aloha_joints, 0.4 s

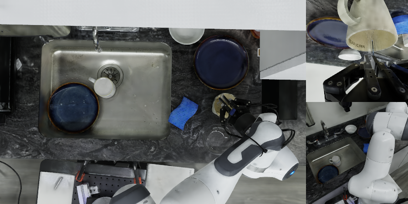R joints -41 26 -17 -104 62 105 -129, 503 -393 284, 59 51 -62, -65 76 0, 10. Camera 415 -148 1509, 4 0 -100, 11 -99 0
[-0.707, 0.462, -0.291, -1.814, 1.083, 1.840, -2.257, 0.11]

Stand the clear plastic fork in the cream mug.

[-0.707, 0.462, -0.290, -1.815, 1.083, 1.842, -2.257, 0.36]
